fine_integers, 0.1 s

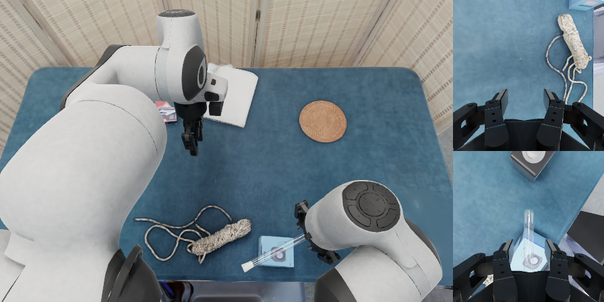R 312 -185 158, -1 0 -100, -88 -48 1, 42. L 534 94 164, -38 -4 -92, -92 8 38, 48. Camera 230 -7 857, 38 3 -92, 5 -100 -1
31241,-18533,15799,26936,-16059,-129,4189,53391,9400,16361,19166,-20519,-3326,4806

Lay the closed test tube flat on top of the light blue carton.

31242,-18601,16587,26896,-16095,-74,4157,53395,9413,16363,19170,-20512,-3320,4797
